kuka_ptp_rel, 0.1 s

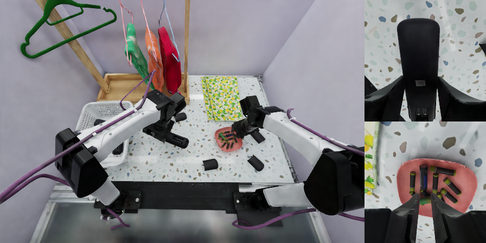R joints 9 93 61 -46 12 79, 309 -249 66, 21 -16 -96, -93 -33 -15, 16. L joints -39 104 89 -80 -17 -108, 266 111 130, 11 28 -96, 93 -37 0, 50. Camera 29 26 703, 47 0 -88, 1 -100 0

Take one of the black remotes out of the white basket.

R: GRIP(15.4)
L: PTP_REL {A1 -0.51, A2 1.47, A3 0.25, A4 1.08, A5 -0.01, A6 -0.68}
L: GRIP(6.6)
